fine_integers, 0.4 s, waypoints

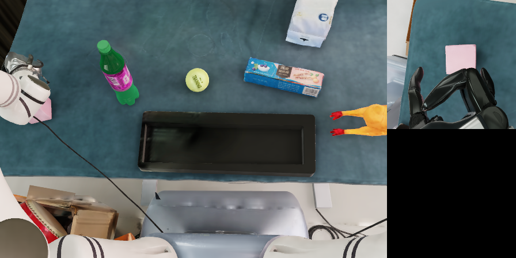R 368 -433 72, -9 35 -93, 99 -1 -10, 60, tips -19 86 128, -31 136 143, -31 76 88, -43 83 71, -60 84 59. L 446 520 117, -25 21 -94, 96 21 -21, 104, tips 31 65 137, 45 159 140, 41 79 87, 54 83 72, 65 80 56. Camera -18 -7 835, 43 9 -90, 2 -100 -9
36806,-43349,7191,-20122,-19561,-2602,5954,-1922,8561,12833,-3131,13584,14315,-3124,7590,8807,-4336,8252,7056,-5957,8353,5858,44636,51981,11689,-17928,-21574,-20,10397,3137,6523,13688,4504,15908,13957,4092,7907,8665,5361,8259,7176,6515,7954,5594

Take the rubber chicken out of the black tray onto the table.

36680,-43890,5402,-20140,-19560,-2595,1565,-1939,8494,12890,-3131,13588,14316,-3123,7590,8807,-4336,8252,7056,-5956,8353,5858,44618,52004,11684,-17920,-21576,-33,10400,3136,6523,13688,4503,15912,13957,4091,7907,8665,5361,8259,7176,6515,7954,5594
